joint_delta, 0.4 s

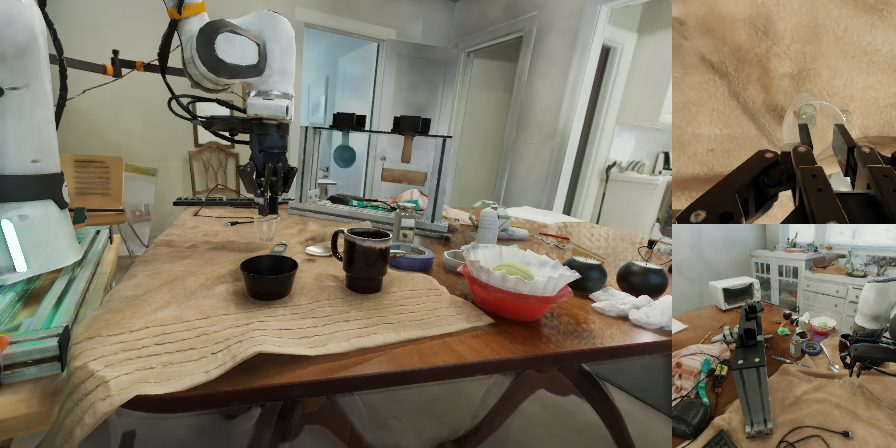R joints 14 -6 -16 -160 -7 154 69, 384 -10 81, 0 0 -100, 91 40 0, 19. Camera 195 -650 210, 46 86 -22, 89 -46 8

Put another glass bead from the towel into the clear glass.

R542614505648572464370517
